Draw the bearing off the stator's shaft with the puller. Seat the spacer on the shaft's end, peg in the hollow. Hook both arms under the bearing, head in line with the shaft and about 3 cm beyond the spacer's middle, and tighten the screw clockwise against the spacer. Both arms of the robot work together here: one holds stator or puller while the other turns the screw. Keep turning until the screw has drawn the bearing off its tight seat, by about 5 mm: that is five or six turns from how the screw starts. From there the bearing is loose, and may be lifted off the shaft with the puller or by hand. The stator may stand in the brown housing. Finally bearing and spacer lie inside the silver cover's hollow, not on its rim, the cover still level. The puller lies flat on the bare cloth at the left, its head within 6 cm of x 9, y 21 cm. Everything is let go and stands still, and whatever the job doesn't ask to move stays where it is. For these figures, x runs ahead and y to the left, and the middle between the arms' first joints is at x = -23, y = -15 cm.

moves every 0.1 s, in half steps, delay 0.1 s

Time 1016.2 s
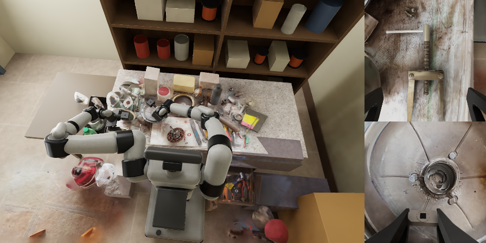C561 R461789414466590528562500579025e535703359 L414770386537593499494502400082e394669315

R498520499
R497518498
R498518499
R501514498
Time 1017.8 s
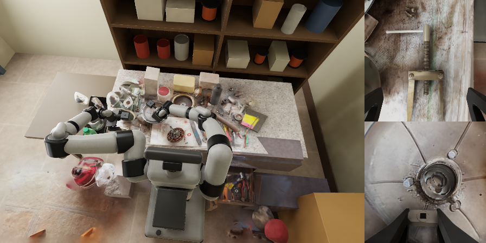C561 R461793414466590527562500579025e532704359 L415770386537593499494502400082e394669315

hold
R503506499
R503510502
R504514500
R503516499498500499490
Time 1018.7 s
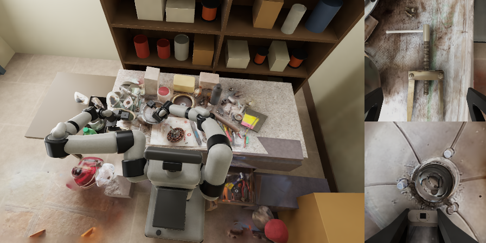C561 R461795415466590527562500579025e531705358 L415770386537593499494502400082e394669315

R500500500
R500500500
hold
hold
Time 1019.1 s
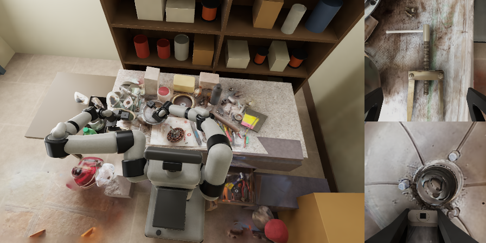C561 R461795415466590527562500579025e530705358 L415770386537593499494502400082e394669315

hold
hold
R501502498500500500514
R501502498500500500512
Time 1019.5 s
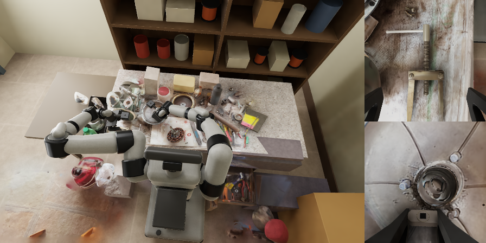C561 R461795415466590527562500579026e530705358 L415770386537593499494502400082e394669315

R500500500500500500511
hold
hold
hold
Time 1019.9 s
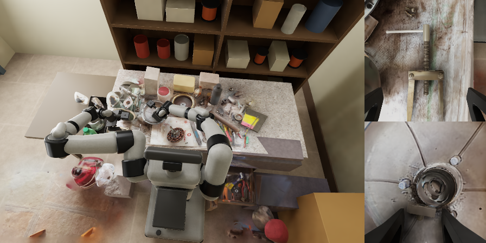C561 R461795416466590527562499579036e530705358 L415770386537593499494502400082e394669315

hold
R501480498
R501460498
R502432497
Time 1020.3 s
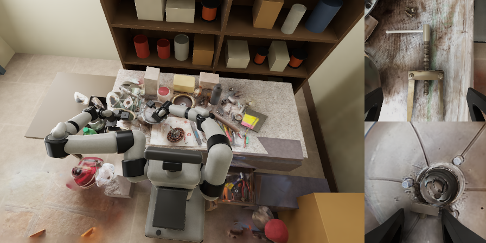C561 R460794415465590526561501579036e531704359 L415770386537593499494502400082e394669315

R512416503
R527424498497490493500
R540442489491478488500
R547452480488472486505
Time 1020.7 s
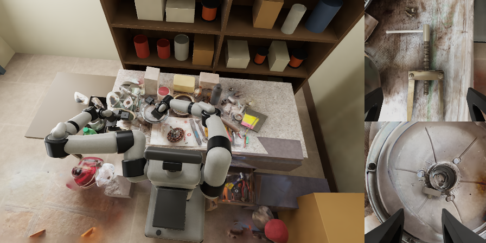C561 R462780412466592520557503582036e536695359 L415770386537593499494502400082e394669315

R551456475488470486505
R554460472486470484505
R556460473488470486500
R553458471488470486505
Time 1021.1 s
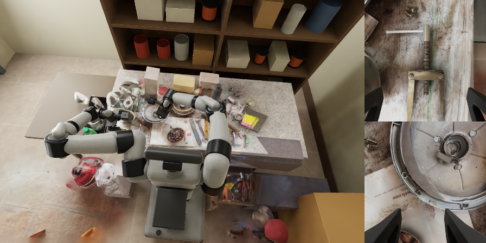C561 R471772405471596502538510592042e540683358 L415770386537593499494502400082e394669315

R553460471486470484500
R552462473486470484500
R548466471488470486500
R540478468492474490500
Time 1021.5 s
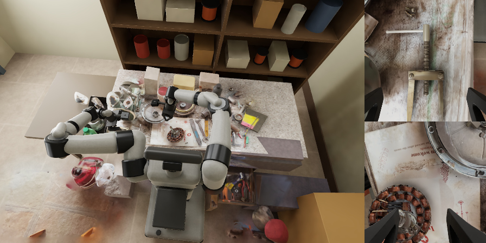C561 R482766397483597484519519596046e541673355 L415770386537593499494502400082e394669315

R533486469494480494500
R521494480498490496500
R514504485501496498506
R510510480503498499506
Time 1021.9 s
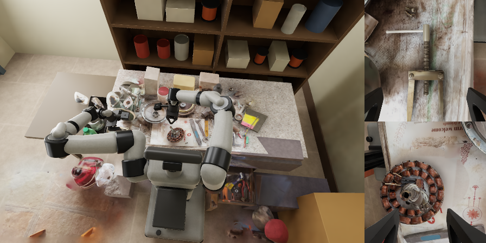C561 R488764391489597477509524597047e543667353 L415770386537593499494502400082e394669315

R512514479
R509512485
R507510488
R506508487
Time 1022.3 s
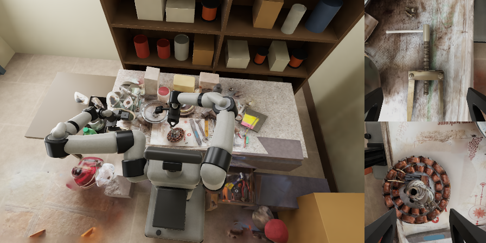C561 R490766388490597479509522597051e546667352 L415770386537593499494502400082e394669315

R506508487
R507510488
R507510488
R503508490
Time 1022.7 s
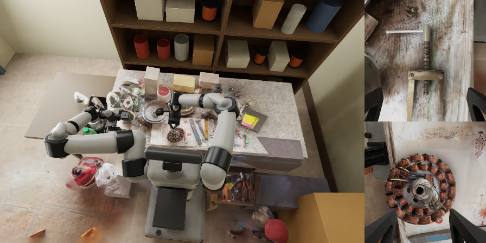C561 R491768385490597479509522597051e547667352 L415770386537593499494502400082e394669315

R500504496
hold
hold
hold
hold
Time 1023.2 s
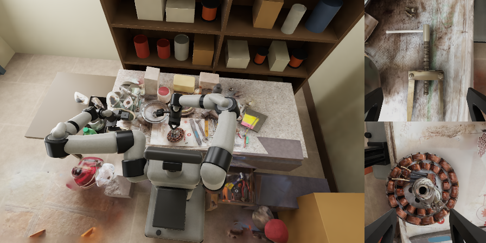C561 R491768384490597479509522597051e548668352 L415770386537593499494502400082e394669315

hold
hold
R500518496
R500536493
R498544487499500502500
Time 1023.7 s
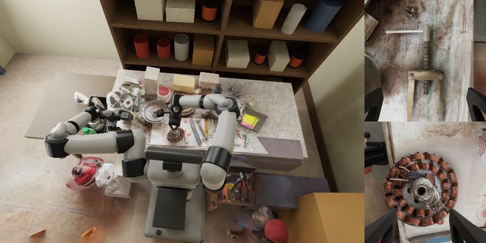C561 R492770384490597479509522597051e548669352 L415770386537593499494502400082e394669315

R495538492
R495530497
R496524500501500503496
R496520500
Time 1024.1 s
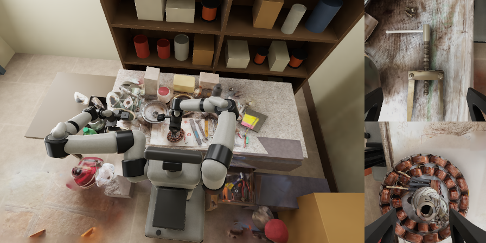C561 R492778381489597478509523597050e548674354 L415770386537593499494502400082e394669315

R498516503
R500510504
R497508505
R497512505
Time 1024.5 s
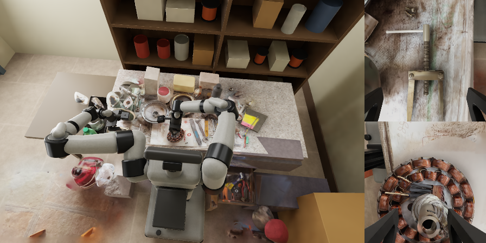C561 R491780380488597478509523597047e549676354 L415770386537593499494502400082e394669315

R498516503
R498514503
R500506504
R499502506
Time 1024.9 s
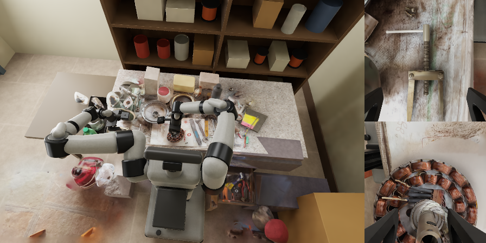C561 R491783380488597478509524597047e548678355 L415770386537593499494502400082e394669315

R500500507
R500500507
R500500507
R500500507
R500500504
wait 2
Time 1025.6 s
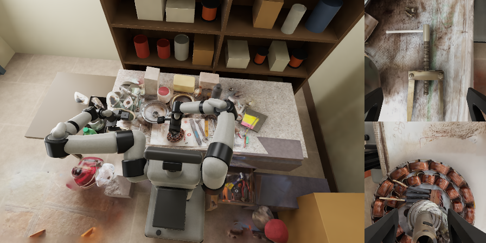C561 R491783380488597478509523597047e548678355 L415770386537593499494502400082e394669315

R498500503500500500495
R497500505500500500495
R496500502500500500460
R496500500500500500460
R497500501500500500470
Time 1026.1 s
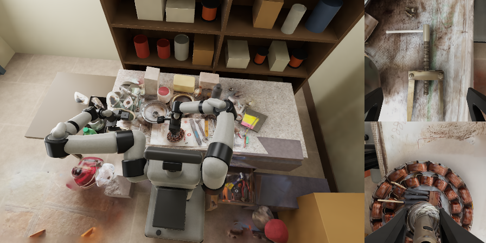C561 R491783381488597479509523597031e548678355 L415770386537593499494502400082e394669315

R498500499500500500470
R498500499500500500470
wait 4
R496494500
R493490500
R493486503
R492482505
R490480505
R490480508
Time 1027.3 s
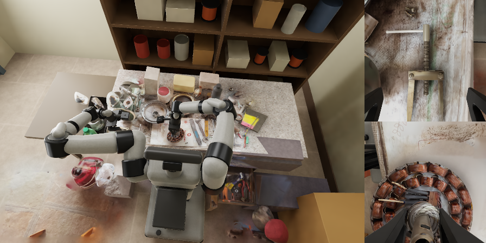C561 R490782381488597479509523597031e547678355 L415770386537593499494502400082e394669315

R490480508
R489478507
R490478508
R490478508
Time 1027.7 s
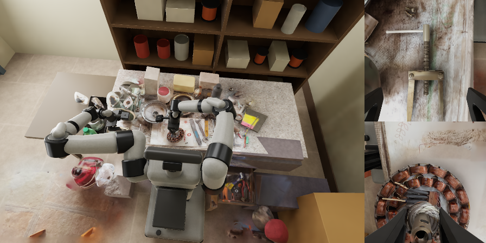C561 R489780382488597478509523597031e546676355 L415770386537593499494502400082e394669315

R500500500
R500500500
R501498503
R501496503
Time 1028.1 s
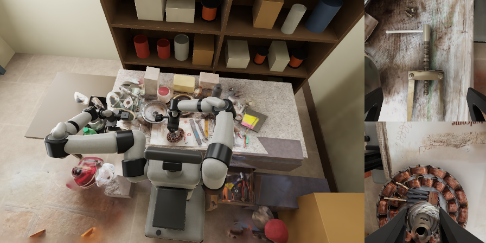C561 R488779382488597478509523597031e546676355 L415770386537593499494502400082e394669315

R500492504
R497488505
R495486504
R493482503
R491478506
R493480508
R493480508
R493478508
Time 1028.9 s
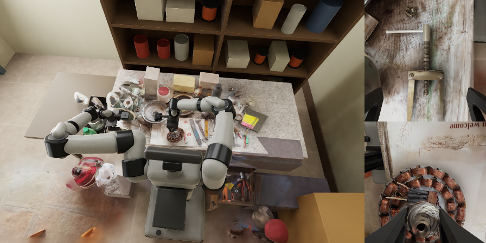C561 R487777383488597479509522597031e546675355 L415770386537593499494502400082e394669315

R494480506
R494480506
R494478506
R494480506
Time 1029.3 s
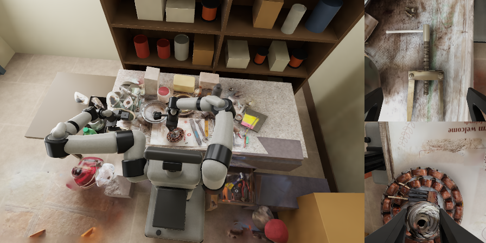C561 R486775383488597479508522597031e545674355 L415770386537593499494502400082e394669315

R494480506
R495480504
R495480504
R495482504
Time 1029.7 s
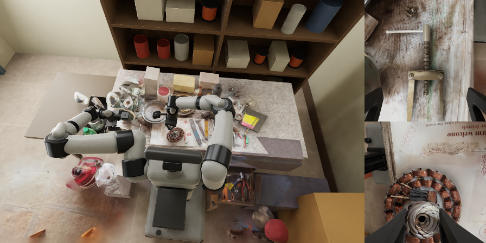C561 R485773384488597479508522597031e544672354 L415770386537593499494502400082e394669315

R495480504
R495482504
R498486503
R502492501
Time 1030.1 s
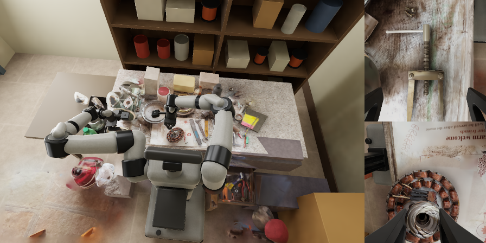C561 R484771384488597479508522597031e544671354 L415770386537593499494502400082e394669315

R503492502
R502492504
R503492502
R502494504
hold
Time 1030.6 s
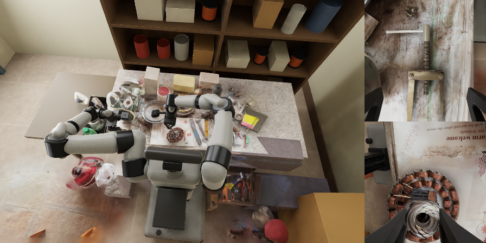C561 R484770384488597479508522597031e544671354 L415770386537593499494502400082e394669315

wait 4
R491492511501502503490
R481484524501502505490
R476498547507504511490
R474516559513502517490
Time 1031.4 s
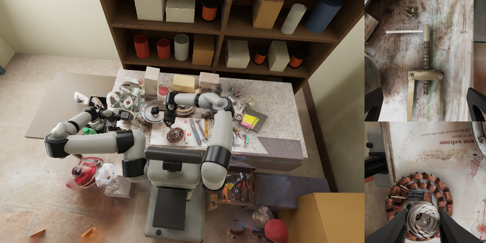C561 R483767388485597480510522597031e543671354 L415770386537593499494502400082e394669315

R478524552512502519490
R478528548510502518490
R474526559514502520490
R475526560514502520490
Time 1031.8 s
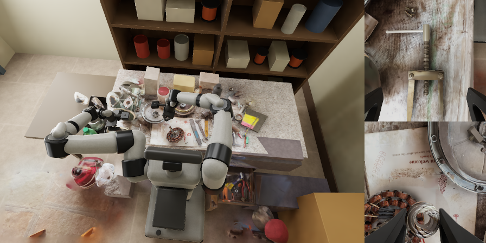C561 R479771400474596489511514598031e543676356 L415770386537593499494502400082e394669315

R474526554511502521490
R471528560513502522490
R473526556512502519490
R473532549512502519490
